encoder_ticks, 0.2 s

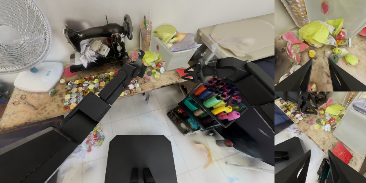R joints -24 46 24 -86 -54 47 48, 555 -241 100, 36 64 -69, 87 -49 0, 48. L joints 28 -7 -39 79 22 4 -43, 656 -10 47, 68 -43 -59, -54 -84 0, 44. Torso joints 66. Base. Camera 217 24 500, 50 0 -87, 0 -100 0
1775,2573,2325,1066,1435,2581,2596,48,2370,1963,1606,2942,2302,2088,1562,44,66,0,0,2048

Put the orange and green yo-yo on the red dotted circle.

1775,2573,2325,1066,1435,2581,2596,49,2367,1965,1609,2942,2293,2104,1564,40,66,0,0,2048
